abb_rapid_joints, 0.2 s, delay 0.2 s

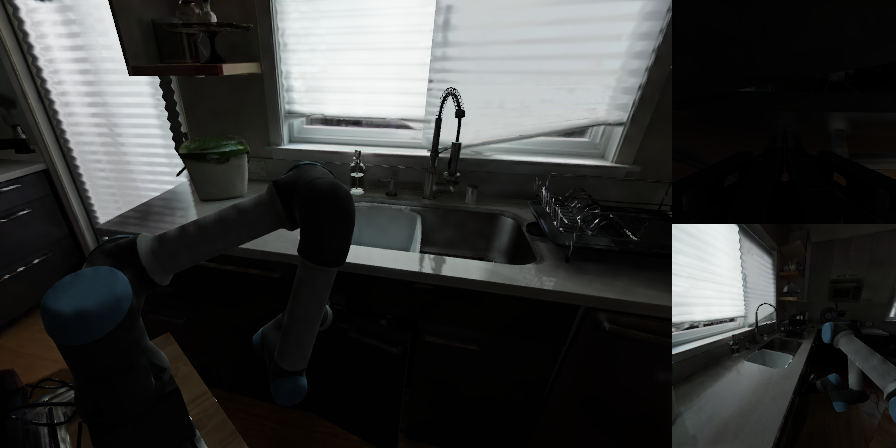R joints -204 -16 123 -230 -62 -36, 552 23 -223, 62 23 -75, 34 -94 0, 1. Camera 14 -570 549, 60 66 -46, 73 -68 -2
MoveAbsJ [-204.4,-15.7,123.1,-229.6,-62.1,-36.2], vmax, fine, tool0;
g_MoveTo 1.0;

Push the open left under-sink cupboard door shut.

MoveAbsJ [-204.8,-15.8,120.9,-227.0,-58.9,-39.1], vmax, fine, tool0;
g_MoveTo 0.0;
